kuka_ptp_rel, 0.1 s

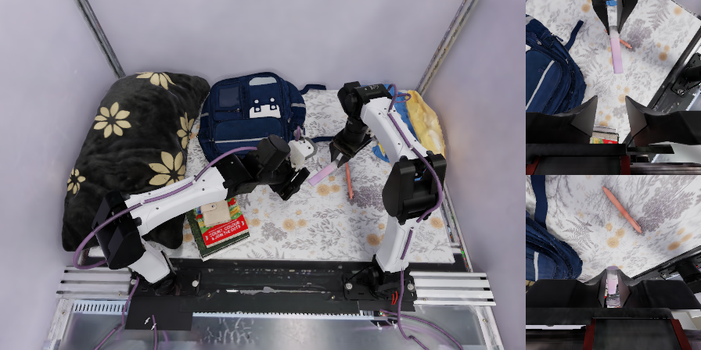R joints 13 110 103 -82 2 61, 335 -200 149, 4 -2 -100, -73 -68 -1, 23. L joints -56 89 75 -26 1 -2, 241 -54 194, 43 -63 -64, -83 -56 0, 56. Camera -186 4 946, 51 2 -86, 2 -100 -2

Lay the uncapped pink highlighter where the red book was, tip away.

R: PTP_REL {A1 0.17, A2 -0.05, A3 0.07, A4 -0.30, A5 -0.09, A6 1.06}
R: GRIP(0.0)
L: PTP_REL {A1 -0.24, A2 0.62, A3 0.29, A4 0.41, A5 -0.39, A6 -0.11}
L: GRIP(55.4)
